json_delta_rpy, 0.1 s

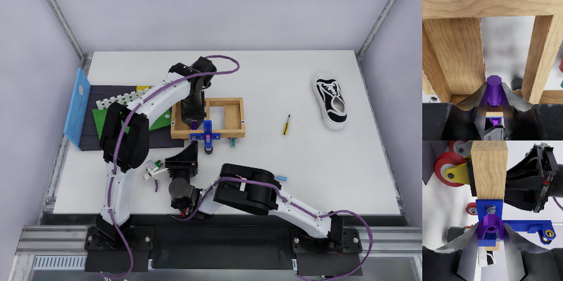R 278 92 74, 100 3 2, -2 -1 100, 31. L 366 92 82, 21 1 -98, 1 -100 0, 18. Camera -181 12 955, 48 2 -88, 1 -100 -2

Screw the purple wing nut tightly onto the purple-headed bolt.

{"right": {"position": {"x": 2.2, "y": -0.2, "z": 0.1}, "grip": 0.23}, "left": {"grip": 0.03}}
